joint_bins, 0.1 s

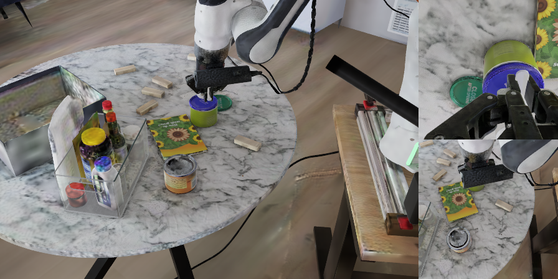R joints -1 13 -5 -132 -26 149 88, 544 -89 117, 8 -26 -96, 95 31 -1, 13. Camera 425 992 814, 8 -78 -62, -99 -10 -1

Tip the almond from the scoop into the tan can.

128 129 128 128 127 129 129 0
